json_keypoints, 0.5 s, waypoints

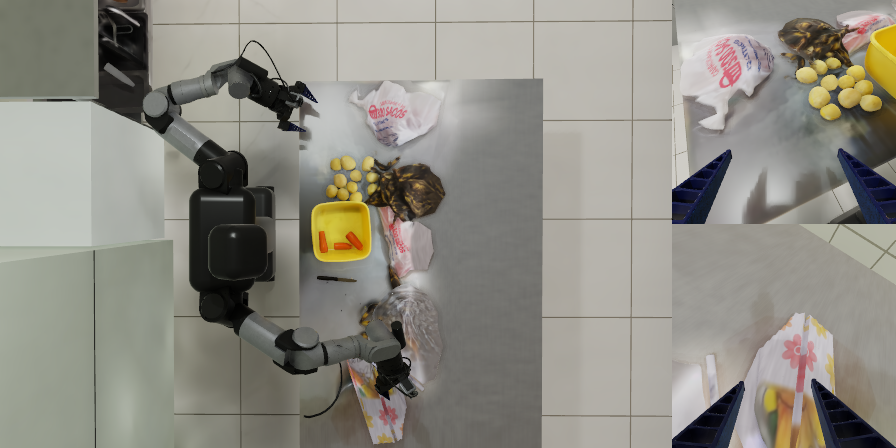R 542 -532 150, 24 -80 -54, -82 -47 33, 61. L 249 412 160, 76 -33 -56, -38 -93 2, 103. Camera 368 70 1993, -2 -1 -100, 100 0 -2
{"right": {"points": [512.8, -436.1, 215.0, 575.2, -513.5, 136.4, 508.6, -551.5, 163.0]}, "left": {"points": [157.4, 451.4, 226.9, 225.7, 355.3, 161.3, 272.5, 469.4, 158.9]}}

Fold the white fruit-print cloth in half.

{"right": {"points": [497.0, -381.7, 276.5, 559.7, -459.4, 198.3, 492.4, -497.5, 225.1]}}
